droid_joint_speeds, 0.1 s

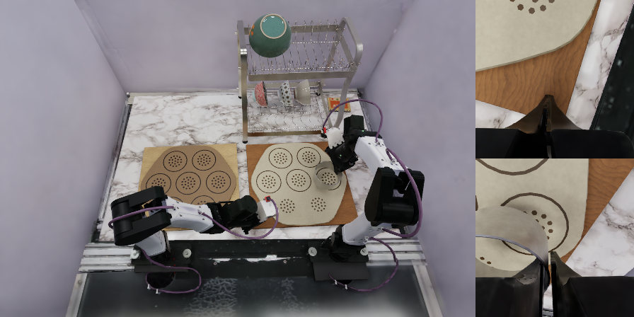R joints -7 91 60 -45 -4 -35, 291 -343 79, 24 5 -97, 47 -88 7, 5. L joints -72 91 31 19 0 0, 112 -38 31, 23 -73 -65, -95 -30 0, 0. Camera -165 40 972, 50 0 -87, -1 -100 0

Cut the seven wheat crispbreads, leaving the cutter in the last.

[0.31, -0.15, -0.17, -0.02, 0.11, 0.28, 1.00, 0.00, 0.00, 0.00, 0.01, 0.00, 0.00, 1.00]
